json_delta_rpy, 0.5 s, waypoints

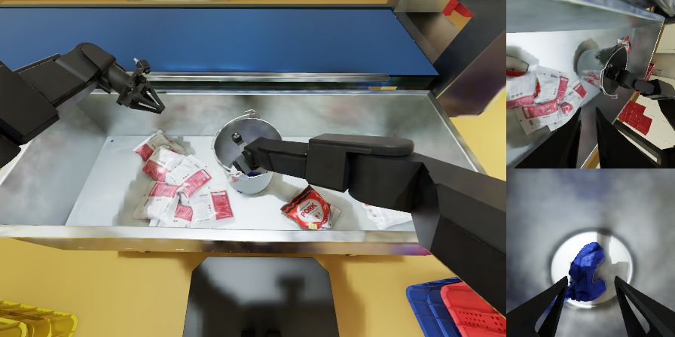R 586 50 57, 23 18 -96, 63 -78 1, 71. L 642 304 290, -14 -69 -71, -13 -70 70, 20. Base. Camera 217 25 682, 50 1 -87, 1 -100 -1

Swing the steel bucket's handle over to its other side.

{"right": {"position": {"x": -3.7, "y": 3.1, "z": 183.7}, "rotation": {"roll": 0.0, "pitch": 0.7, "yaw": 0.6}, "grip": 0.72}, "left": {"position": {"x": 0.0, "y": -0.1, "z": -0.1}, "rotation": {"roll": 0.0, "pitch": 0.0, "yaw": -0.1}}}
